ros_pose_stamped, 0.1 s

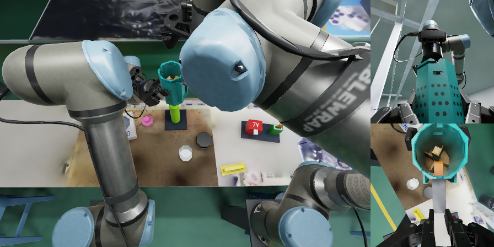R 363 -42 363, 0 0 -100, 92 -39 1, 21. L 400 50 327, -30 -63 71, -91 40 -3, 69. Camera 72 7 749, 41 1 -91, 0 -100 -1
right_pose: {position: {x: 0.3631, y: -0.0424, z: 0.3627}, orientation: {x: 0.832, y: 0.554, z: 0.001, w: 0.002}}
right_gripper: {position: 0.0211}
left_pose: {position: {x: 0.4002, y: 0.0496, z: 0.3271}, orientation: {x: 0.194, y: -0.325, z: 0.510, w: 0.772}}
left_gripper: {position: 0.0695}

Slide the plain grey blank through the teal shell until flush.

right_pose: {position: {x: 0.3710, y: -0.0238, z: 0.3638}, orientation: {x: 0.833, y: 0.554, z: 0.002, w: 0.003}}
right_gripper: {position: 0.0002}
left_pose: {position: {x: 0.4002, y: 0.0497, z: 0.3273}, orientation: {x: 0.194, y: -0.325, z: 0.510, w: 0.772}}
left_gripper: {position: 0.0287}
